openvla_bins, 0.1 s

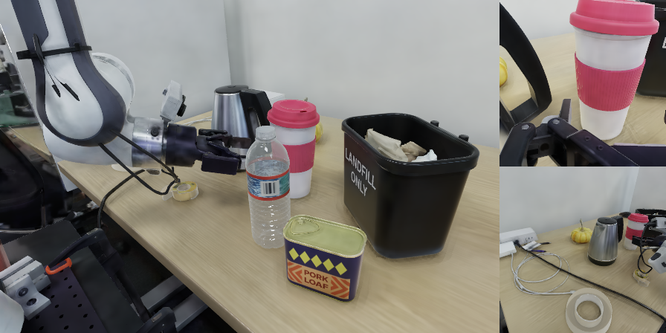R 11 -27 583, 97 7 25, 20 43 -88, 90. Camera 341, -8 -89 -45

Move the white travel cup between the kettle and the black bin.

128 128 128 128 128 128 255
